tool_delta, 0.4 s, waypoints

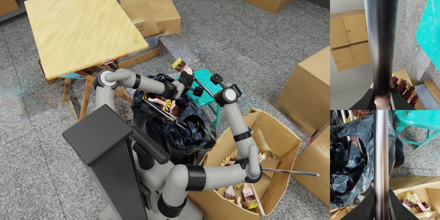R 257 897 735, -23 88 41, 82 -6 57, 14. L 145 900 892, 57 35 75, -29 93 -22, 12. Camera 1695, 0 80 60, 100 0 0

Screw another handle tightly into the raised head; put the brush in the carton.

R503500498532500518486 L501505500518500493488
